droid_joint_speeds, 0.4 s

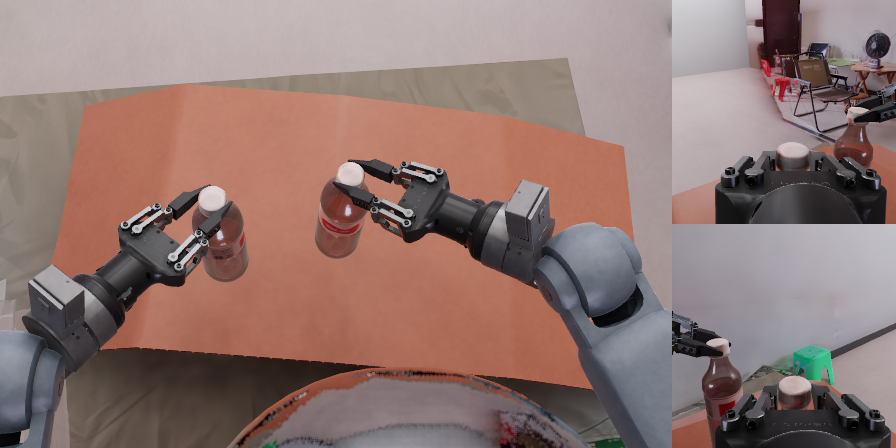R joints -65 56 15 118 26 -24 -33, 428 0 417, 49 83 -26, 85 -52 -7, 33. L joints 93 -65 -47 -132 -18 25 37, 395 158 424, 76 -57 -32, -61 -79 -2, 33. Camera 78 17 1186, 35 0 -94, -1 -100 0

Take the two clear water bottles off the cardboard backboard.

[0.06, -0.04, 0.02, 0.10, 0.09, -0.13, 0.05, 1.00, -0.01, 0.10, -0.06, -0.10, -0.15, 0.13, -0.07, 1.00]
